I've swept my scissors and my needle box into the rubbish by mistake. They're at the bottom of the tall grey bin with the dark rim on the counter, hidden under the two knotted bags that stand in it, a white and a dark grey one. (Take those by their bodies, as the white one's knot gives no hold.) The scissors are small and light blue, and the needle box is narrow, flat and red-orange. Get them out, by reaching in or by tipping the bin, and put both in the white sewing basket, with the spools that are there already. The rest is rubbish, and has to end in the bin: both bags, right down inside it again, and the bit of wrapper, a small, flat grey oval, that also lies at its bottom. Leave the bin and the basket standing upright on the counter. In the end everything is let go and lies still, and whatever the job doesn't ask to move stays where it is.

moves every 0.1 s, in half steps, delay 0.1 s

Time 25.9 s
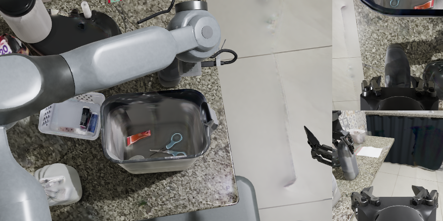C576 R582774314467554577592499540090e619712167 L503794359491597522401493489069e437689302

L500504498
hold
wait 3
L505456489
L509410479
L512380482
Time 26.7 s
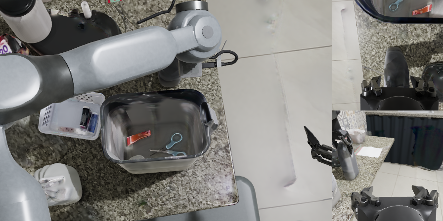C576 R582774314467554577592499540090e619712167 L504790356491597520401493489069e437686302

L513382480
L512384476
L512384476e498410481
L503404468502494498500e497410477
L494424464502488498500
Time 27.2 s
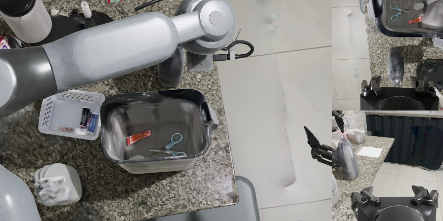C576 R582774314467554577592499540090e619712167 L506762350492598520401494488069e434669299

L489458460499476496500
L491472469499466494500e496456483
L489484467497464493500e500454482
L485486468499466494500
L484492462497466493500
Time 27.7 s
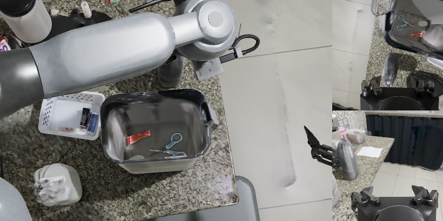C576 R582774314467554577592499540090e619712167 L504753341492598517407499462069e432657294

L485492460497464493500e486474482
L487492460497464493500e488468479
L482494463497466493500
L482498461497466493500
L485498460497464493500
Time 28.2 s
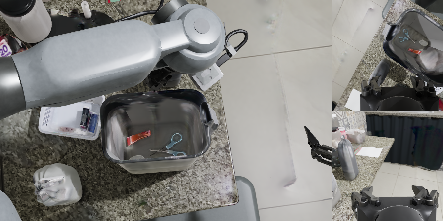C576 R582774314467554577592499540090e619712167 L500752330494599511425503434069e427653290

L489496458498464491472e481474477
L487496458498466491472e482468473
L478498460499466496480
L481502457497464493494
L486504456498464491500
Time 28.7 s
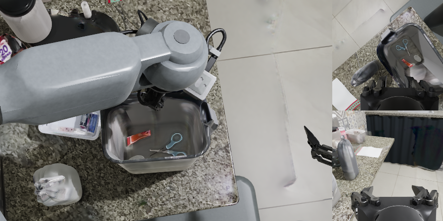C576 R582774314467554577592499540090e619712167 L497752320498600507452505412042e422648285

L479502458497466493500e533394438
L478500479500482502500
L479502483500482502500
L489504475499476496500e513460468
L485502474501480496500e514458464
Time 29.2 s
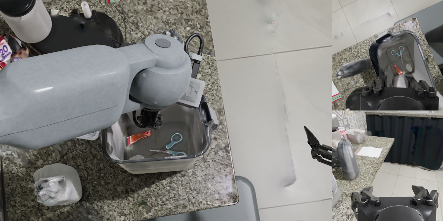C576 R582774314467554577592499540090e619712167 L495753311503600504476505403041e426634276

L487500485500490500500
L491502486498492500500
L493502486498488500500e517474481
L493502484498488498500e524466475
L491500488500488500500
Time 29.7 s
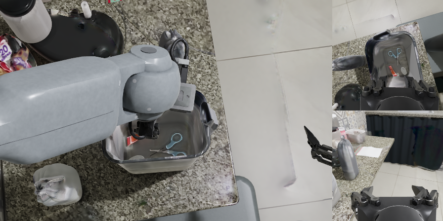C576 R582774314467554577592499540090e619712167 L494754307505600504489504401041e428628270

L491500484500488500500
L493500484500490498500e517474477
L496500491e521474478
L492500498
hold
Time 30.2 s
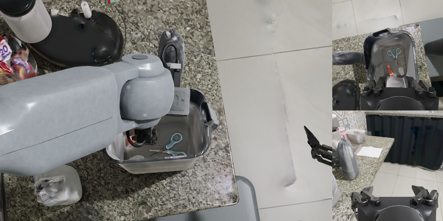C576 R582774314467554577592499540090e619712167 L492754305506600504497504400041e432623267

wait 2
L500526502
L503556507
L502572502e542518542
L503570505e544518541
L498568510
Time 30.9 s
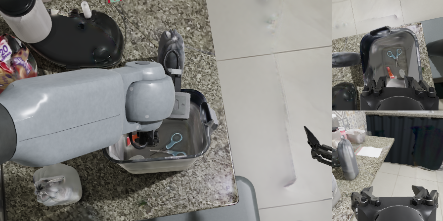C576 R582774314467554577592499540090e619712167 L493765306506600505496505400041e436626273

L500568508
L503568507
L505570507
L503570505
L503570505498498500500
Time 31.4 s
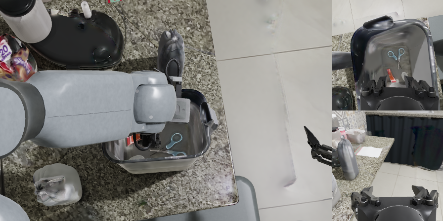C576 R582774314467554577592499540090e619712167 L494782308506600504497505400041e441637284

L503570503
L504570501e495568542
L504570499e491572539
L507568497
L504568499
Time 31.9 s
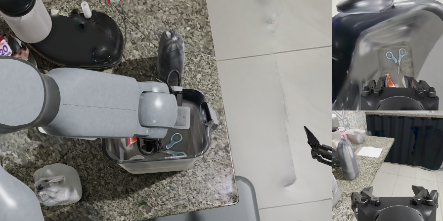C576 R582774314467554577592499540090e619712167 L495800308506600504497504400041e443652294

L502570498
L502566498e495570523
L504554501e490564518
L504542499
L503524503
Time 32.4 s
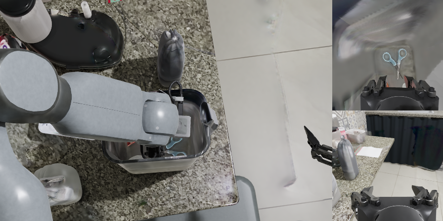C576 R582774314467554577592499540090e619712167 L496816307506600504497504400041e443667301

L502520502
L502522502
L500522500e493530505
L500518502e489528504
L503516503
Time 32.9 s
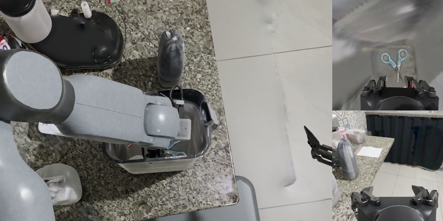C576 R582774314467554577592499540090e619712167 L496820307506600504497504400041e443672302

L503516503
L502516502
L502514502
L500508502
hold
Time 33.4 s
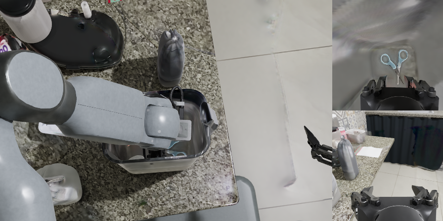C576 R582774314467554577592499540090e619712167 L496824307506600503498504400041e443676303

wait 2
L502526502
L504550501
L500546498
L500528502e493534503
L501514504502500500469e488524499
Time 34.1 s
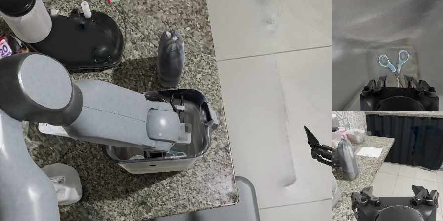C576 R582774314467554577592499540090e619712167 L496831307506600504497504400041e445682304

L502508500500500500469
L502502500500500500468
L502500502500498500483
L502500500500500500491
L502500500500500500491
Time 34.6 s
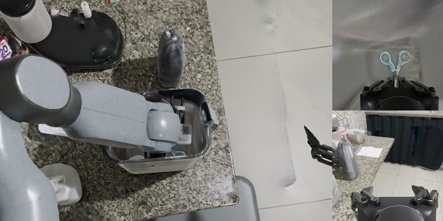C576 R582774314467554577592499540090e619712167 L497833307506600504497504400009e443685304

L500500500500500500491
L498476498
L498452498
L496416501
L493392503
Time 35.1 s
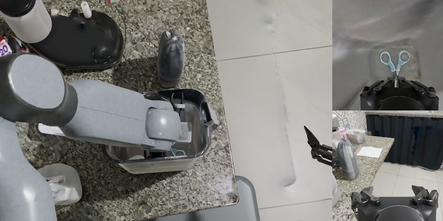C576 R582774314467554577592499540090e619712167 L496826308506600504497504400009e442679302

L494380507
L495380505
L493380503
L491380502e494386447
L489382504502508502491e510382439
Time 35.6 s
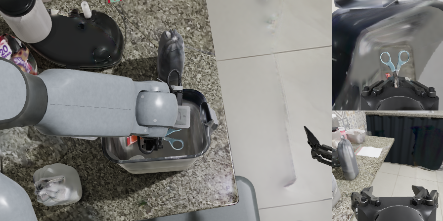C576 R582774314467554577592499540090e619712167 L494797309506600504498504400009e436655294

L483382504503516507491
L479384503504522509491
L481384502504526509491
L479384501504528511491e513410415
L479382503504530511491e508420412
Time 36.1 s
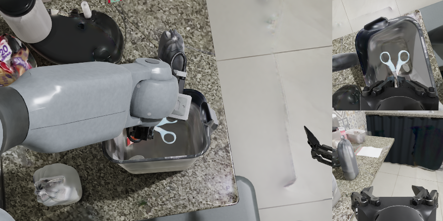C576 R582774314467554577592499540090e619712167 L489767309500600504480504402009e437630277

L487430503505518507491
L497478503
L499502496
hold
hold
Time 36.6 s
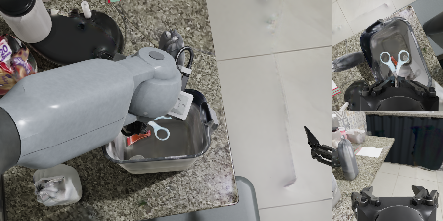C576 R582774314467554577592499540090e619712167 L487756310496600506470505405009e438622267

L471500510500510500491
L446498522502520502491
L432498528502522502491
L435498526502522502491e443514487
L431498525502522502491e435520487
L437500523500522502491
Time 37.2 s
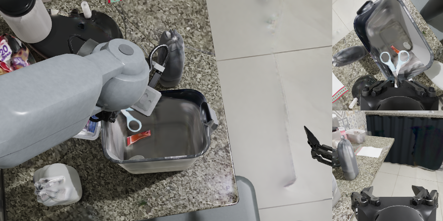C576 R582774314467554577592499540090e619712167 L474755316496599509452506413009e430622264

L435502526502522502491
L433500532502522502491
L434506530502524502491
L434510530503526503491e457520490
L438522527503526503491e458524496
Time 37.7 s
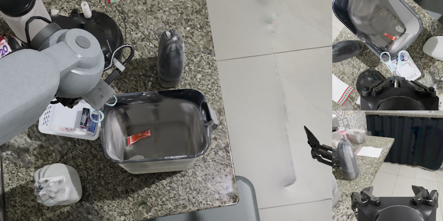C576 R582774314467554577592499540090e619712167 L458756323496599511432505427009e420625261

L443534524502526502491
L451540517502532502491
L457542517502536502491
L467550511501536504491
L469556509501536504491
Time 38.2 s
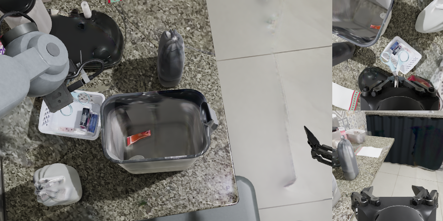C576 R582774314467554577592499540090e619712167 L445765329497599516413505452009e412632262

L474564504502536502491
L476568505502534502491
L483570502499534504491
L485570503501534504491
L485572501501534504491e484548527
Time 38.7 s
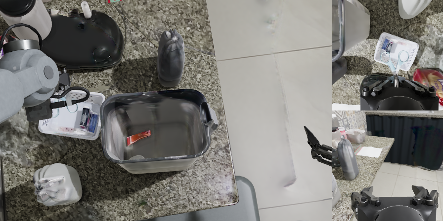C576 R582774314467554577592499540090e619712167 L441781332499598519401502485009e408640268

L484574498501532504491e484550527
L487572501502532502491
L487572503502534502491
L485572501502524502491
L487572501500514502491
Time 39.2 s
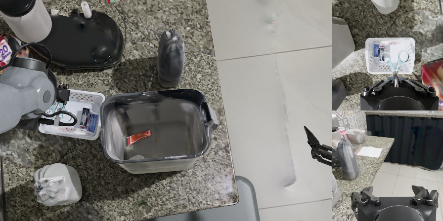C576 R582774314467554577592499540090e619712167 L438799333503598521401500516009e406652276

L492572500500506502491
L493572503
L496568499
L498556502
L497544503
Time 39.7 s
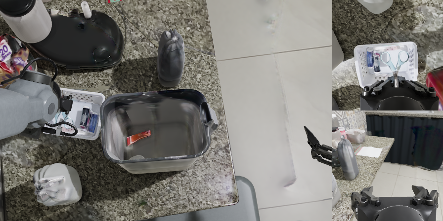C576 R582774314467554577592499540090e619712167 L437816332503598521402499520009e408664283

L499524504
L499518504
L501520504
L500522502
L501518504
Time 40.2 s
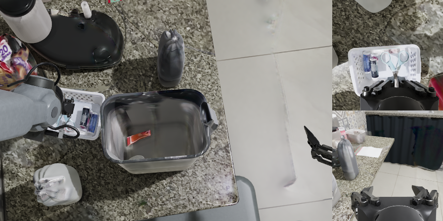C576 R582774314467554577592499540090e619712167 L437823332503598521402499520009e409670286

L501514504
L502514502
L500516502
L499516504
L499508504500502500514
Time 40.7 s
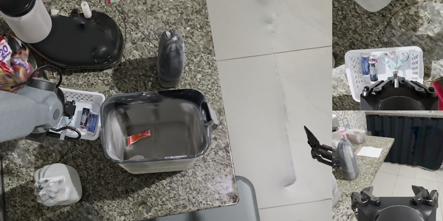C576 R582774314467554577592499540090e619712167 L437827333503598521402499520009e409673287

L501502504500502500510
L500500502500500500507
hold
hold
hold
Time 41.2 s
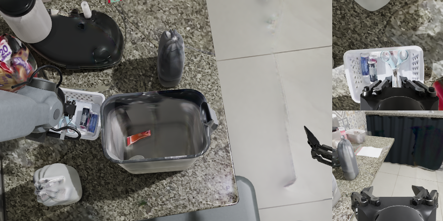C576 R582774314467554577592499540090e619712167 L437828333503598521402499521018e409673287

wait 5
L500452500
L500406500
L506386501502488498500
L512394492500476498500
L520414486499470496500
L523430491501468494500
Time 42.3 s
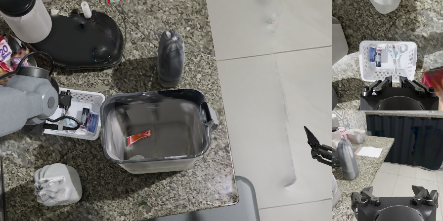C576 R582774314467554577592499540090e619712167 L438806332502598520400500508018e406658279

L522438486501466494500
L521438488501464494500
L521438490501464494500
L521438490501466496500
L521436490501466496500
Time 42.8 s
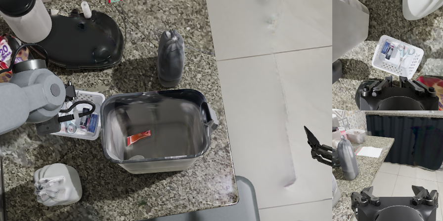C576 R582774314467554577592499540090e619712167 L442791329499598520404505474018e403650271

L521436490501464494500e485482468
L519438490501464494500e483486467
L521438488499464494500
L521438488501466496500
L520440492501466496500
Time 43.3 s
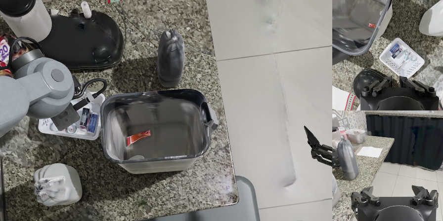C576 R582774314467554577592499540090e619712167 L447775326497598519418509443018e401644264

L524444487501464494500
L523446489501464494500
L524452483501466496526
L526456485501464496526
L531462480499466496518
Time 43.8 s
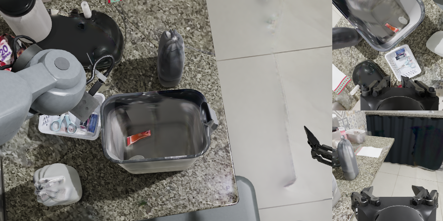C576 R582774314467554577592499540090e619712167 L453761322495598518446512416039e402640260

L534464479501466496505
L543468473501468496500
L551470466501470496500
L555480465501472496500e541466509
L557488464498474498500e584428503
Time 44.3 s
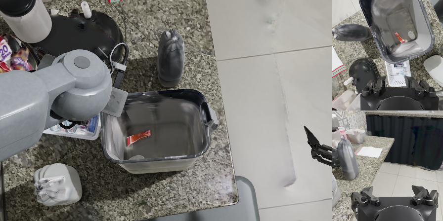C576 R582774314467554577592499540090e619712167 L463754316495599516473514405043e406636260

L551494465500474500500
L546500468502474500500
L541504466499476494500e573450486
L533502471500480490500e537472484
L526502477502484490500
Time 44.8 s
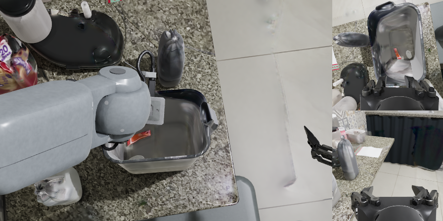C576 R582774314467554577592499540090e619712167 L478753307498599514498514401043e426621260

L514502485501492496500
L512502484498494502500e547474490
L516504485499492504500e574464488
L510500494501494506500
L506500491499494506500
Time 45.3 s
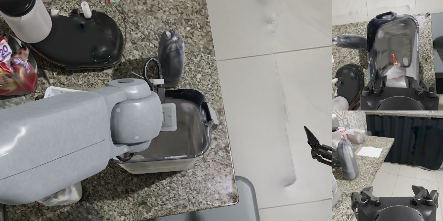C576 R582774314467554577592499540090e619712167 L483754303498599514507514401043e435617258

L510500492499494504500e560476487
L512500494501494504500e568474483
L503498497503494507500
L505498497501494504500
L505498497
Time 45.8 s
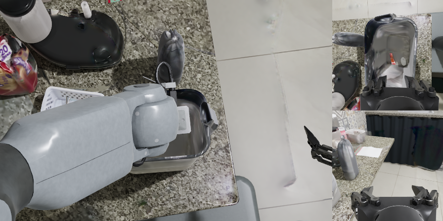C576 R582774314467554577592499540090e619712167 L486754301494599513512514402043e446613257

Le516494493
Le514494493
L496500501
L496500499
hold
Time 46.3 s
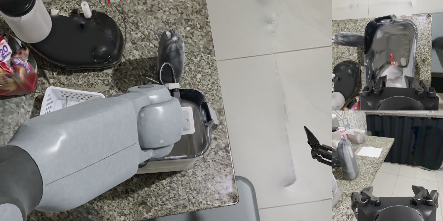C576 R582774314467554577592499540090e619712167 L487754301494599514513514402043e449613257

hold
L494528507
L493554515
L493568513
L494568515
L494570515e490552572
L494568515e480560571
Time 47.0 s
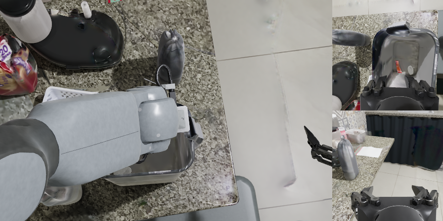C576 R582774314467554577592499540090e619712167 L485768305493599514513515402043e451620268

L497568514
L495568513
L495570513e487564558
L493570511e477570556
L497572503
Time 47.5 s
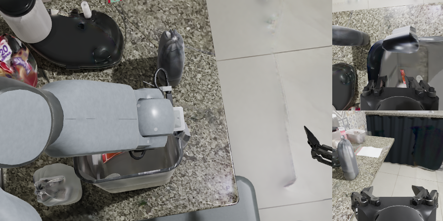C576 R582774314467554577592499540090e619712167 L484785309493599514513515402043e449634284

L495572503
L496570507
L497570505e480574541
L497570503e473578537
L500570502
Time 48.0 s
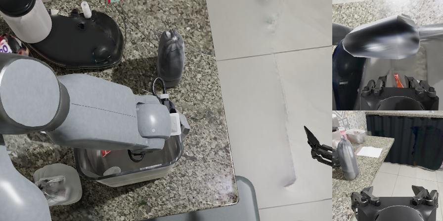C576 R582774314467554577592499540090e619712167 L483803309493599514513515402043e447650295

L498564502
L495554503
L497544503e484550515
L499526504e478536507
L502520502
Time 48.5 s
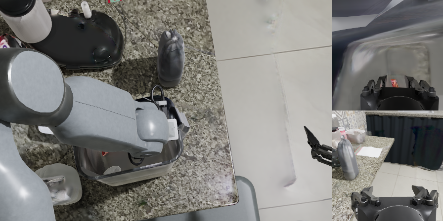C576 R582774314467554577592499540090e619712167 L482816310493599513513514402043e445664300

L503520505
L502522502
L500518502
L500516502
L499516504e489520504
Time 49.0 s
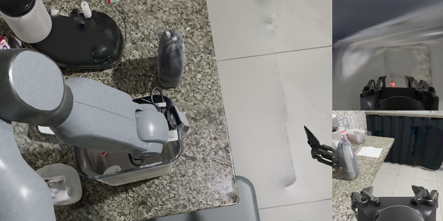C576 R582774314467554577592499540090e619712167 L482821310493599513513514402043e444669301

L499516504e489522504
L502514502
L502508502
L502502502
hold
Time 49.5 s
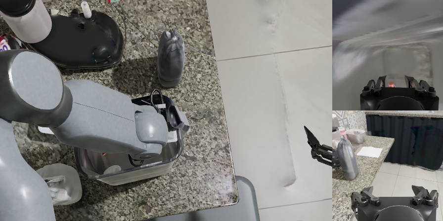C576 R582774314467554577592499540090e619712167 L481824310493599513513514402043e443673302

hold
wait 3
L480502497500498502484
L459502491501494506484
L448504484500492508489
L457502482501494506500
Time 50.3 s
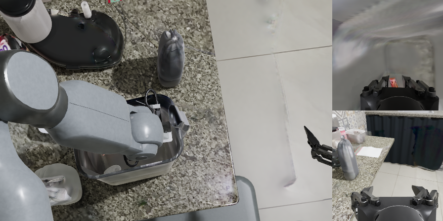C576 R582774314467554577592499540090e619712167 L477824310491599514515515402030e442673302

L464502486501496506500
L478500487
L484500490
L481500492500498502500
L481500494500496502500
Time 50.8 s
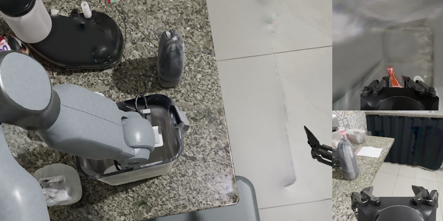C576 R582774314467554577592499540090e619712167 L470824308487598514517517403029e439673301

L483500492
L481500492499498504500e506494499
L483500492e510494500
L487500493500498502500
L491500496
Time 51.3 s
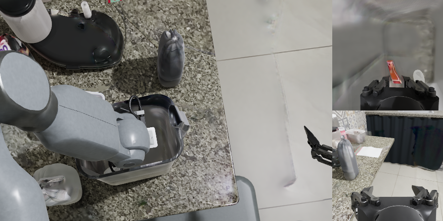C576 R582774314467554577592499540090e619712167 L466825307485598514519517403029e439672301

L497500495
L499500496
L499500496
L499500496
L499500496
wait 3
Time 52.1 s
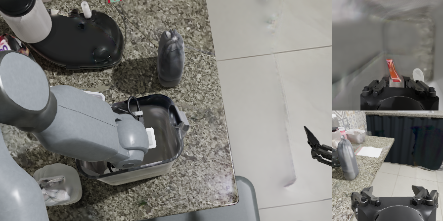C576 R582774314467554577592499540090e619712167 L466825306484598514520517403029e438673301

hold
L497516505505496495500
L493532511509492488500
L491532504504494491500
L493522505
L499516506
L497518505
